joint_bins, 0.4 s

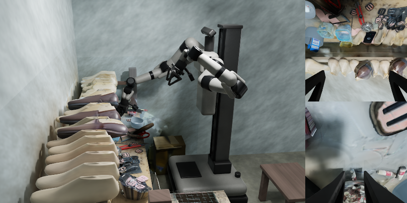R joints -36 22 -31 -58 -91 -47 -46, 558 -212 24, 25 -8 -97, 33 94 0, 26. L joints 51 84 116 -134 27 -68 -92, 276 247 407, 57 -3 -82, 2 100 -2, 89. Camera 512 1806 859, -9 -94 -34, -100 9 0

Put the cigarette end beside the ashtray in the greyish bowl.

126 116 137 148 107 126 142 74 128 128 128 128 128 128 128 253
